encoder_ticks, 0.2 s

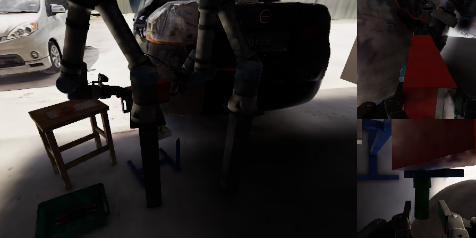R joints -35 -120 -146 27 87 -62, 385 43 577, 34 38 -86, 81 34 47, 36. L joints -6 -115 -134 -100 62 173, 266 330 651, 37 -91 -17, -93 -38 1, 62. Camera -888 276 1096, 85 -18 -49, -20 -98 0
1650,681,387,2350,3038,1338,36,1975,740,523,912,2756,4020,62

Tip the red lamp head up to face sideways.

1653,726,373,2319,3036,1340,36,1975,740,523,912,2756,4020,21
